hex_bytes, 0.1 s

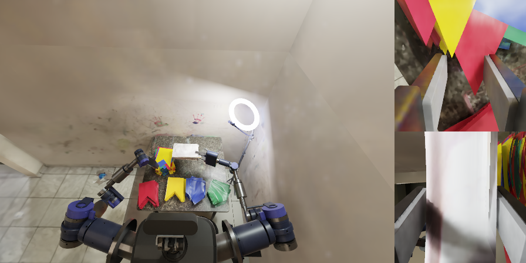R 18 1126 675, -94 4 35, 2 100 -6, 41. L -337 1219 615, 10 98 18, 87 0 -49, 25. Camera 1356, 1 78 63, 100 -2 0

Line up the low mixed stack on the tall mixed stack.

800800800800800800FFF8037F780C800800800FFF
